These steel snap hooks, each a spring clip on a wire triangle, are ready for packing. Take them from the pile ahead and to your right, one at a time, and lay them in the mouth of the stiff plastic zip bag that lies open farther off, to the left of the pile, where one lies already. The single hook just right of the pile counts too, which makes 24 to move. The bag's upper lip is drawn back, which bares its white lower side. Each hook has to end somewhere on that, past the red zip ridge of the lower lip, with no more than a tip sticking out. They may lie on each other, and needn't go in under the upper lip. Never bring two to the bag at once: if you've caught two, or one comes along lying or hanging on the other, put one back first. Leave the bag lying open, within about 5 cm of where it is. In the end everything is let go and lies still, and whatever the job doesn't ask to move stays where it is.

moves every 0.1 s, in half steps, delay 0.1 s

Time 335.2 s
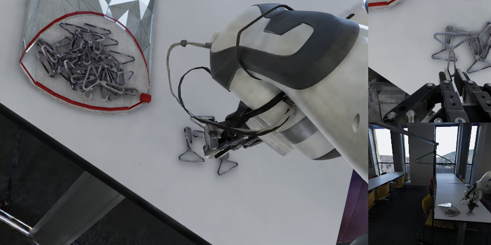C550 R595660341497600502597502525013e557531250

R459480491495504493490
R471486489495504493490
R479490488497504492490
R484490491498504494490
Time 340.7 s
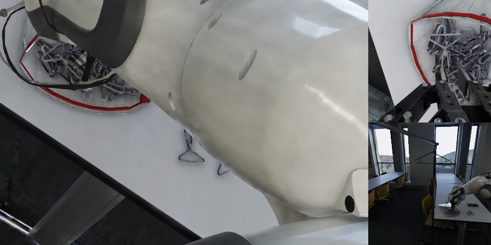C550 R545663366501599511557490581022e544543255

R561452446492478501500
R577466443491474499500
R589480447489472500500
R593490452489468500500
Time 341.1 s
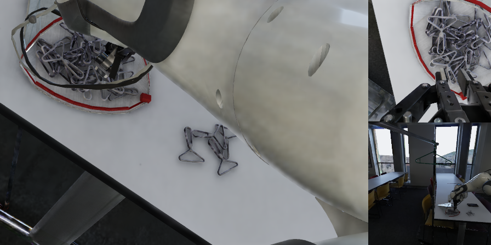C550 R552657363501599510550491586022e547537252

R593494458491468499500
R592498465492466501509
R589502468492466501509
R584502472492466501506
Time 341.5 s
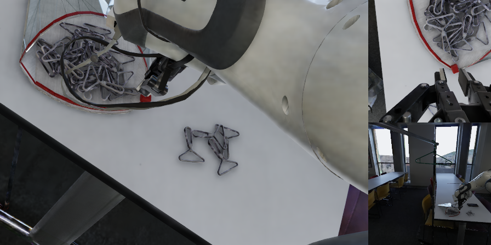C550 R566656359501600508539492592025e553535252

R585504476492466501500
R584504479490466501500
R583506483490466501500
R584506487491466503500
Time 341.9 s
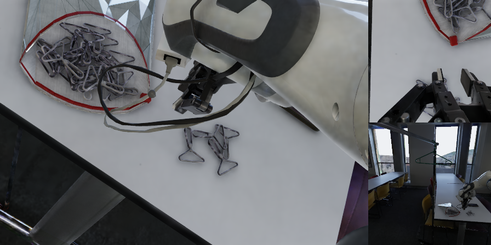C550 R582657357501600506522494597031e560534252

R583506494492466503500
R578510498492468503500
R555512499494476502500
R544516503494478502500
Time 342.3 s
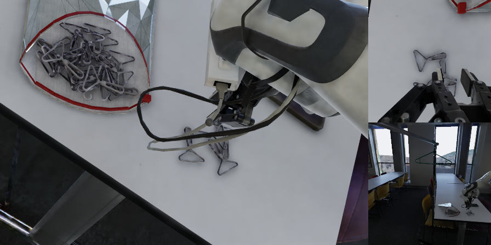C550 R596656355500600504508496600031e566535253

R536518504494480500500
R533518503494482500500
R531518504494484500500
R529516503494486502500
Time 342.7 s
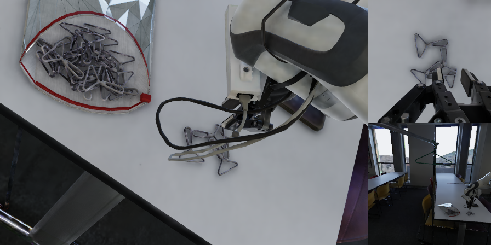C550 R602656355501600503501497600031e569536254

R520516503494490502500
R518514504494490502500
R518514504494490502500
R518516504494490502500
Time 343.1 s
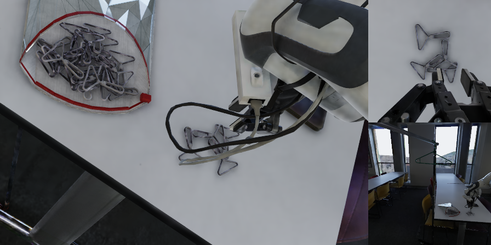C550 R605657355501600502497498600031e571537254

R520516503494490502500
R516516503496490501500
R511514502496492501500
R505514502496494501500
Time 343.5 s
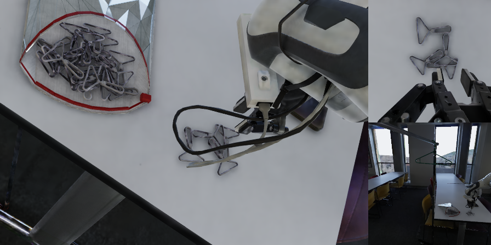C550 R607657355501600502495498600031e572537254

R503514503496494501500
R501514504496496501500
R503514503496496501500
R503512501
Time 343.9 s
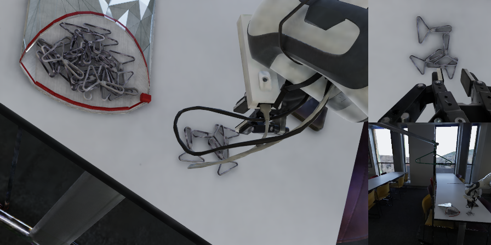C550 R607657355501600502494499600031e572537255

R503508501
R503504501
hold
hold
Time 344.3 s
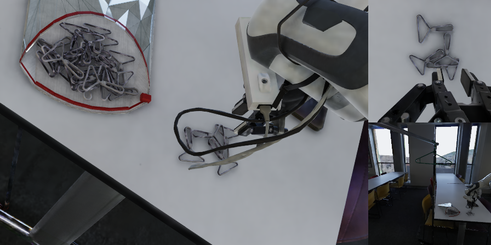C550 R608659356500600500492500600031e573539256

hold
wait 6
R489504498
R480510497
R464522494
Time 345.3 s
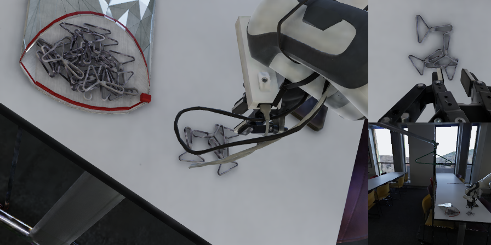C550 R608659356500600500492500600031e573540256

R455530493
R455542493
R463546496
R472546499503506497500
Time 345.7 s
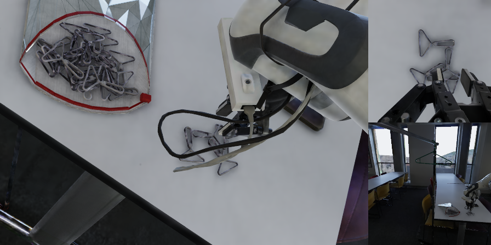C550 R601662355499600498490502599031e571540256

R484542502503506497500
R493538505506506498500
R498532505506506498500
R498526507506508498500
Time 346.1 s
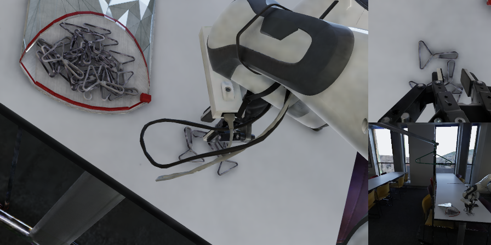C550 R599667354499600498489502599031e570542257

R498524505504508499500
R498524507504508499500
R499520509506506498500
R500518511506506500500
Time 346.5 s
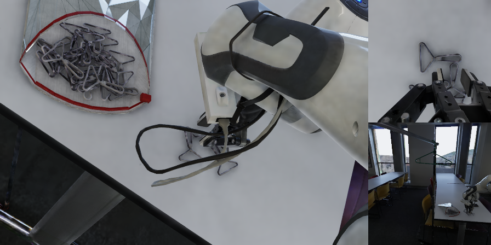C550 R599671353499600497489503599031e570543258

R498516511506506500500
R497512510506506500500
R500512511506508500500
R499510509506508500500
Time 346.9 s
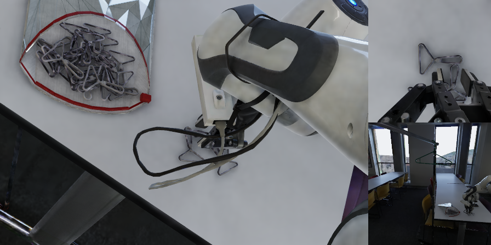C550 R599672353500600498489502599031e570544259

R499508509504508501500
R499508509504508501500
R499508509504508501500
R499506509504506501500
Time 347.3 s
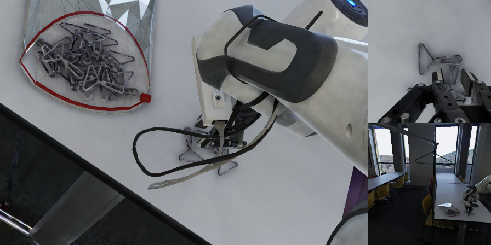C550 R599672354500600498490502599031e570544259

R498506505
R497502503
hold
hold
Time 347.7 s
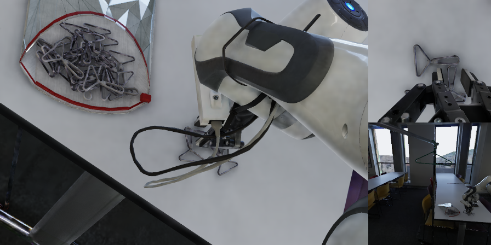C550 R599673355499600500492500600031e570545259

hold
R498498501500500500469
R500498500500500500469
R500498500500500500472
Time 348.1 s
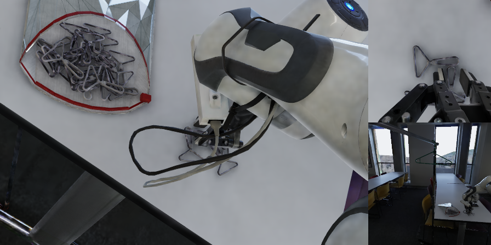C550 R598673355499600500492500600028e570545259

R502498499499500498483
R502498499499500498488
R502498499499500498488
R502498499499500498488
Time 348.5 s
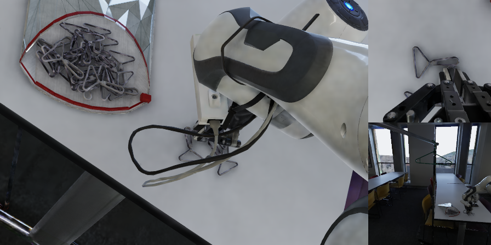C550 R598673355499600500493500600012e570545259

R504498499
R504498499
R504498499
hold
R502492499
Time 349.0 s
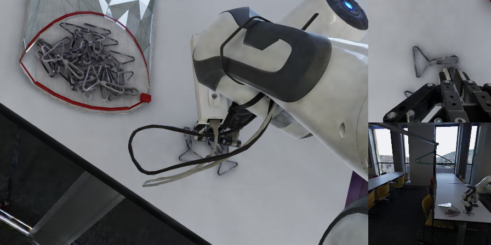C550 R598673355500600500493500600012e570545259

R501486497
R499470498
R499456498
R501438502
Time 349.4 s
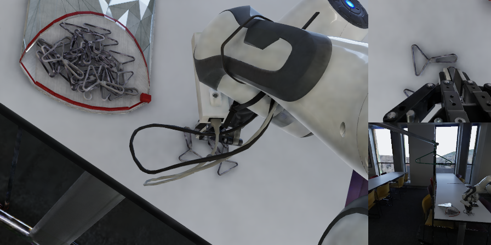C550 R599672355500600501493499600012e569544259

R501424504
R506420517
R510422533
R514432540
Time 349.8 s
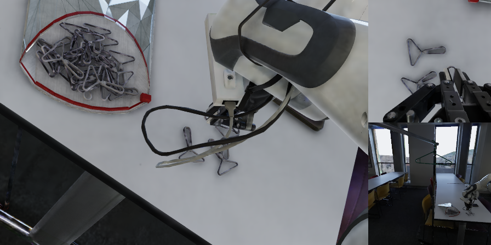C550 R599664358500600502493498600012e569542257

R515446543
R515468529
R515490518
R513506508
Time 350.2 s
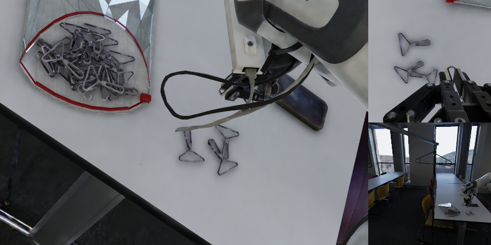C550 R600653364500600502493498600012e570541257

R511514502
R511512500
R510508499
R508504499
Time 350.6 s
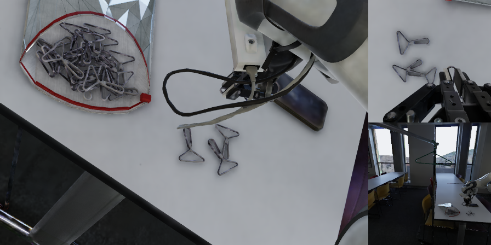C550 R601654365500600501493499600012e570543258

R504502501
hold
R496500501
R494500500
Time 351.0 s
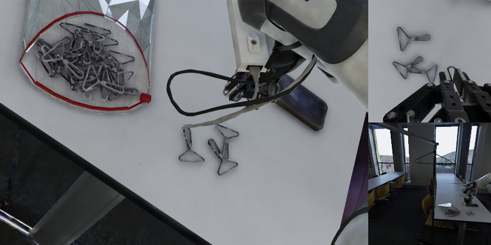C550 R602654365501600500493500600012e571544259

R496500499
hold
hold
hold
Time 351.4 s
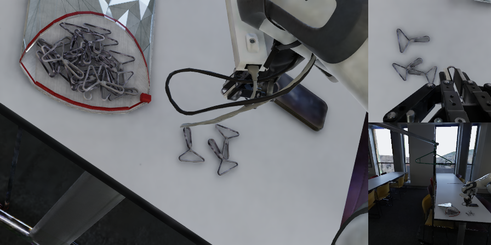C550 R601654365500600500492500600012e571544259

hold
R485500495503490501490
R470500494503482501490
R445500490503468501490
R429498485504458501490
R417496481506450500490
R412492474508446499490
